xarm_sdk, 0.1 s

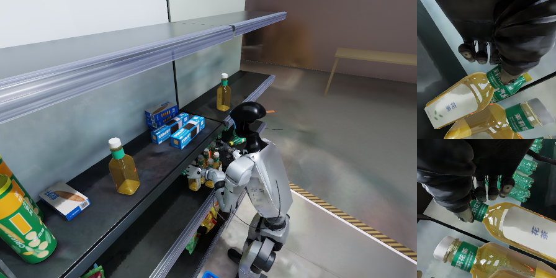R 346 -175 174, 71 70 -6, -70 70 -13, 23, tips 0 -82 142, -2 -119 140, 8 -81 91, 20 -85 88, 33 -89 77. L 326 28 173, 43 -70 -57, 83 56 -6, 23, tips -34 101 112, -31 137 111, -15 99 72, 1 101 74, 16 98 65. Camera -249 661 953, 49 -66 -57, -80 -60 0
right.set_servo_cartesian([346.3, -175.5, 173.6, -112.9, 81.8, -68.1])
right.set_gripper_position(299)
right.move_thumb(0.4, -81.8, 141.9)
right.move_index(-2.4, -118.7, 140.1)
right.move_middle(7.8, -81.1, 90.8)
right.move_ring(20.5, -84.8, 88.1)
right.move_little(32.9, -89.4, 77.0)
left.set_servo_cartesian([326.4, 27.9, 173.3, -174.3, 55.1, 128.7])
left.set_gripper_position(299)
left.move_thumb(-33.7, 101.2, 112.4)
left.move_index(-30.7, 136.8, 111.4)
left.move_middle(-15.3, 99.3, 72.0)
left.move_ring(1.2, 101.2, 73.6)
left.move_little(15.7, 98.4, 65.3)

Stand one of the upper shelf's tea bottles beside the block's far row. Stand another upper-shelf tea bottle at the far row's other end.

right.set_servo_cartesian([349.3, -172.7, 167.7, -118.6, 82.0, -73.7])
right.set_gripper_position(0)
right.move_thumb(-0.1, -80.9, 142.1)
right.move_index(-2.3, -118.7, 140.1)
left.set_servo_cartesian([329.5, 24.0, 167.7, -173.9, 55.4, 129.2])
left.set_gripper_position(0)
left.move_thumb(-34.1, 100.4, 112.6)
